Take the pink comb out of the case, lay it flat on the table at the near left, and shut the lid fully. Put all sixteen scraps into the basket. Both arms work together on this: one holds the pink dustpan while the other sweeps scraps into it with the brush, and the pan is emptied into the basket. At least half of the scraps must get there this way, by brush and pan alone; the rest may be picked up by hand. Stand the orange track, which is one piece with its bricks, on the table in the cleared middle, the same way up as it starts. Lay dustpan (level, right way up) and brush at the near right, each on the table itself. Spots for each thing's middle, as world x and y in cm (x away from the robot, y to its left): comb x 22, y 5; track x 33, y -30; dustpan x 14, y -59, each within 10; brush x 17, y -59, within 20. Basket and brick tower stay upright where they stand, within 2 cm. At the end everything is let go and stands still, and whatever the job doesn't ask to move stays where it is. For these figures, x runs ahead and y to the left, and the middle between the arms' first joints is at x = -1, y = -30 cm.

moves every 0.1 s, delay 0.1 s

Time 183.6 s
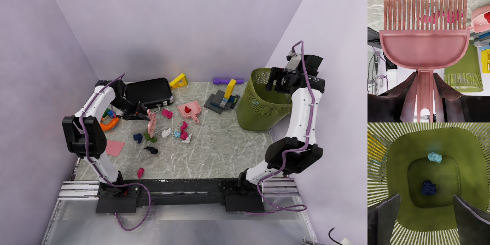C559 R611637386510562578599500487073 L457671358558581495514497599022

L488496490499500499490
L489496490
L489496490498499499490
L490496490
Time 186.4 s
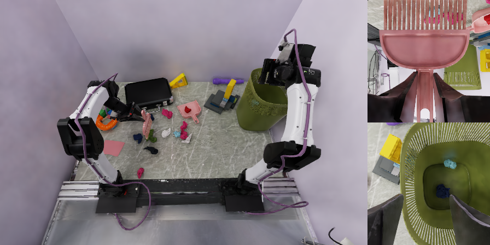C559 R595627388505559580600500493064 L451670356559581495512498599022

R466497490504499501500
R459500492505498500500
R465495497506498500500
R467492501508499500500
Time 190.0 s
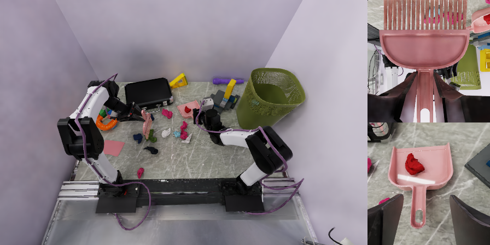C559 R523688383469530590595502532064 L452670356559581495512498599022

R492504503505498499500
R493505503504498499500
R493506502504498499500
R493507502504498498500
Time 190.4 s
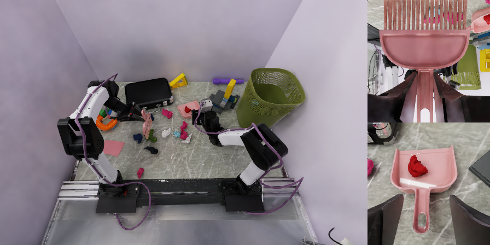C559 R522689383468527591595502533064 L452670356559581495512498599022

R494506501503498498500
R495502502503499498500
R497499502503499498500
R497500502
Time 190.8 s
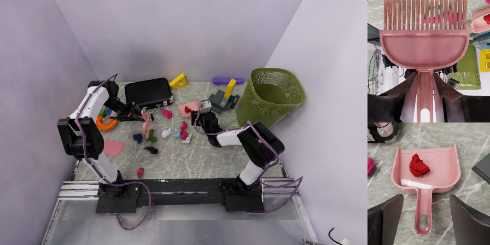C559 R521691383467526591594502534064 L452670356559581495512498599022

R498501501
R498502501
R499502501
hold
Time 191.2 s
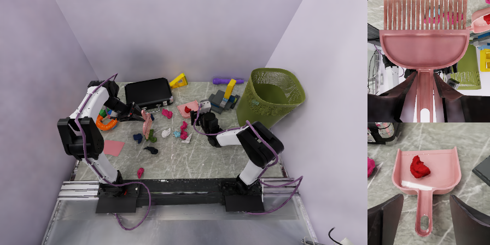C559 R520691383467525591594500534064 L452670356559581495512498599022

hold
hold
hold
hold
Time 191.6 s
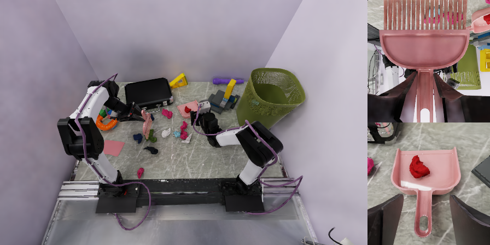C559 R520691384467524591594499534064 L452670356559581495512498599022

hold
R497505503499500501488
R495510506499500501488
R495519508500500501491
R494520509
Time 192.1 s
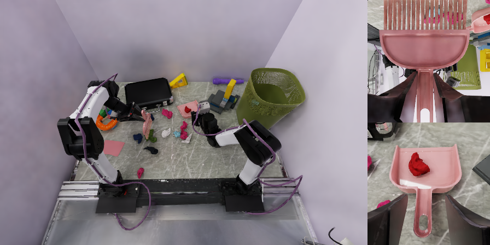C559 R520694384467526591594498534053 L452670356559581495512498599022

R493514510502500503500
R494501509503500503500
R494496508504500504500
R494494508505500504500
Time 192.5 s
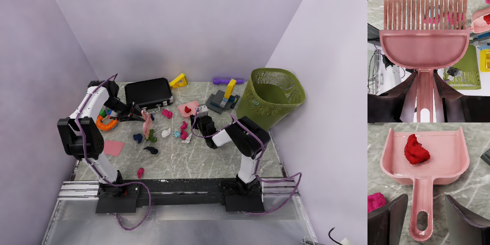C559 R520703384468529590594497534052 L452670356559581495512498599022

R495498507504500504500
R496502506503500503500
R496499505503500503500
R496499505502500503500
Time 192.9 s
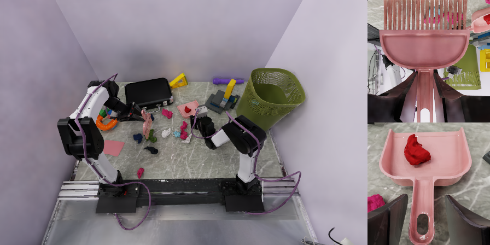C559 R519705385467527591594498534052 L452670356559581495512498599022

R497500504502500503500
R497501504
R497499504
R497497504
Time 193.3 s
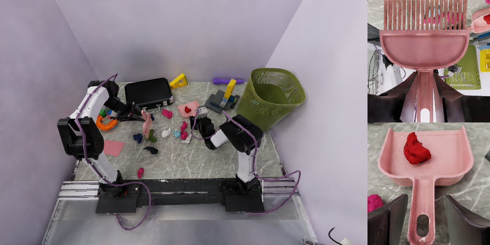C559 R519707385467526591594498534052 L452670356559581495512498599022

R497494504
R497494503
R497495503
R497495503
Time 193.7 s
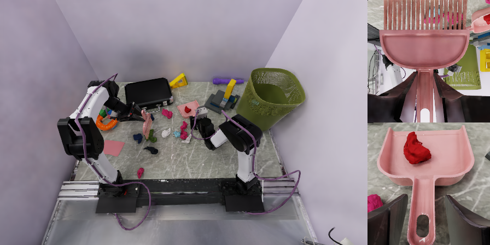C559 R519707385467526591594498534052 L452670356559581495512498599022

R498496503501500502460
R498496503501500501460
R498496503501500501460
R498497502501500501474
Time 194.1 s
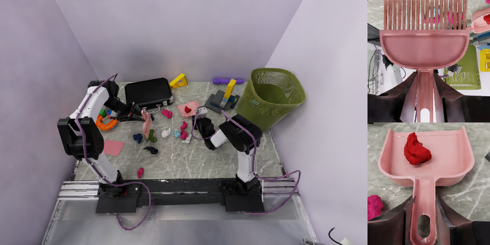C559 R519706385467525591594498534026 L452670356559581495512498599022

R498497502500500501474
R499498501500500501474
hold
hold
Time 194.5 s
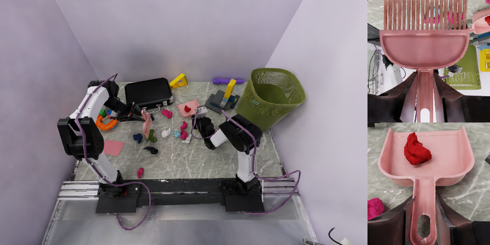C559 R519706386467524591594499534026 L452670356559581495512498599022

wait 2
R502487500503500502490 L502500500501501501490
R504475501506500504490 L504500501501501502490
R507461495508500504490 L507501502501502504490
R508448489510499504490 L509501504502503506490
R508452488509499504490 L506501505502502506490
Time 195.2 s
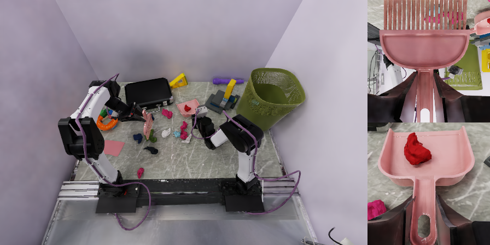C559 R519702386467522592594500534026 L453670356558581493514498599022

R512459481507493501490 L507500508504502508490
R517474472504487496490 L509500510505502510490
R518487472502487494490 L507500510505502510490
R518490470502482492490 L512501511505503512490
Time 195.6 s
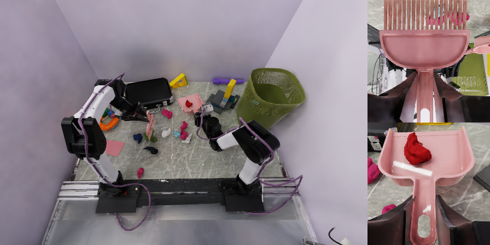C559 R522688381462513591592502539026 L458670356554584492518498598022

R515494468502477491490 L515502512506504514490
R517502460501471489490 L519503514506505517490
R518502456501469489490 L521504515507506518490
R516502452501467489490 L521506515507505518490
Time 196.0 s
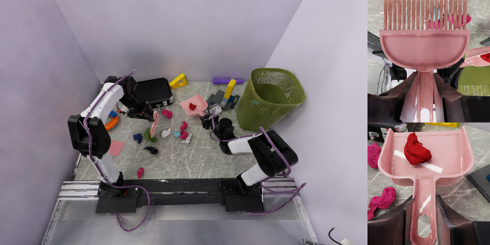C559 R529684375448512584585497553026 L465671358544589491525497597022

R515505447500465488490 L519508514506504519490
R507510456499472490490 L509506511505502515490
R508516453498473490490 L505505511505501514490
R509522450496473489490 L503504510505501513490
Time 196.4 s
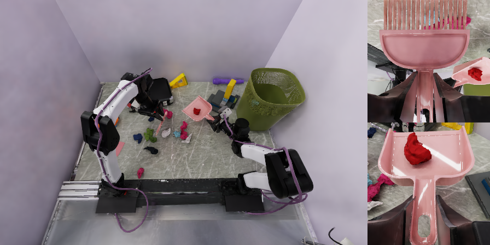C559 R536679366431512571570488570026 L474673360532594492534497594022

R513523448495475490490 L505503510505501513490
R519519448497478490490 L507503509505502512490
R518521445497479490490 L507504507504502512490
R517524446496481491490 L504502508504502511490
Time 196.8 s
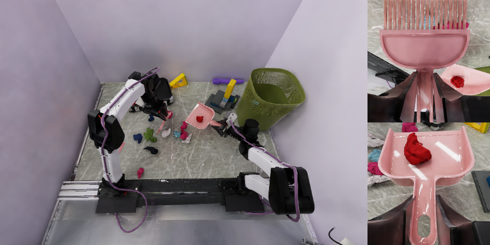C559 R543680357422518560557481580026 L478674361523597493537498593022

R516527446495483493490 L502502509504501511490
R512527447493484494490 L502502508504501510490
R505529453490487498490 L498501506504501508490
R497529459488489501490 L495499505504500507490
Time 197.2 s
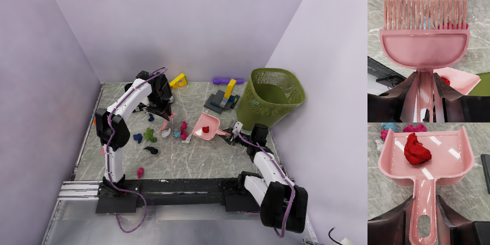C559 R551686347420528553548477585026 L482676362517598494540499592022

R490526464488491504490 L493498505503499505490
R490523470488493505490 L492497506503499504490
R491522472488495506490 L493497506503499504490
R491522473487496506490 L494497506503499503490
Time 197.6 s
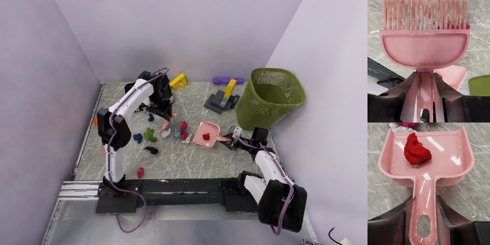C559 R552691341418534547543482588026 L482676362514599494540500591022

R491522474488497506490 L494498506503499503490
R491519475489498506490 L496499503502499502490
R492518476489498506490 L497499502
R492517477489498505490 L498499501
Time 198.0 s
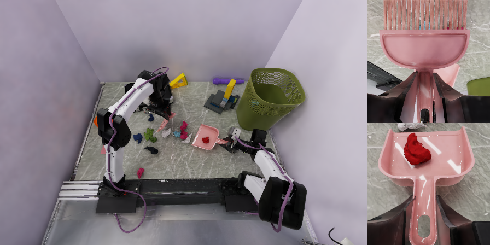C559 R552695338418536544543487590026 L481676363512599496540499592022

R493515479490498505490
R493516478490498505490
R493518477489499505490
R493517478490499504490
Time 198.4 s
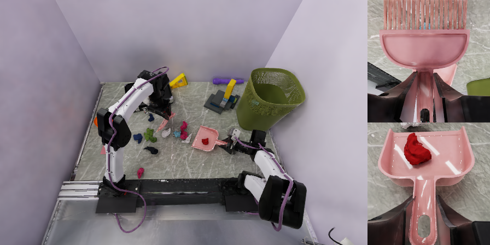C559 R551696337417536543543490590026 L480676363511599497540499592022

R494514480491499504490
R495511482492499504490
R494510483492499504490
R494510483492499504490
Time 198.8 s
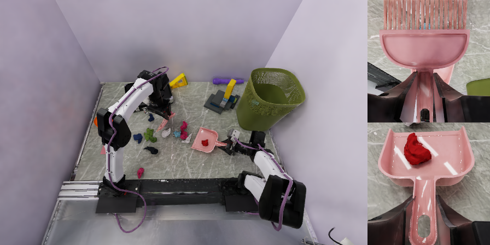C559 R551698336417537543543492590026 L480676363511599497540499592022

R495510484492499504490
R495509485493499504490
R496505489495499503490
R497502493498499502490
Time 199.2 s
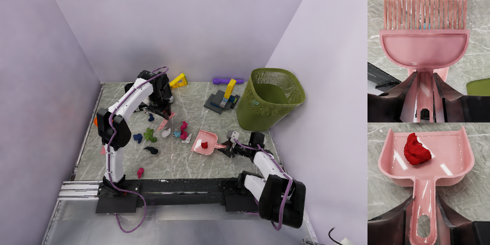C559 R550700333417538540543498590026 L480676363511599497540499592022

R498499497
R498498500
R498497501
R498497501
